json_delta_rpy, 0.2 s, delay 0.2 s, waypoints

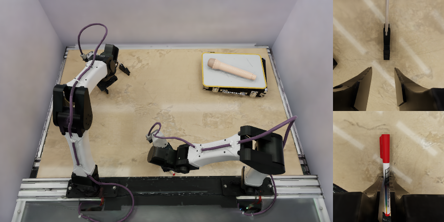R 106 21 18, 45 33 -83, 59 -81 0, 9. L 448 296 83, 36 45 -82, 74 -67 -5, 38. Camera -172 12 959, 48 0 -88, -1 -100 0

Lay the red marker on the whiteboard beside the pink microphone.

{"right": {"position": {"x": 0.1, "y": 1.7, "z": 46.1}, "rotation": {"roll": 0.2, "pitch": 0.3, "yaw": 0.1}, "grip": 0.00}, "left": {"position": {"x": 0.4, "y": 0.7, "z": 0.8}, "rotation": {"roll": -0.2, "pitch": 0.0, "yaw": -0.2}, "grip": 0.43}}
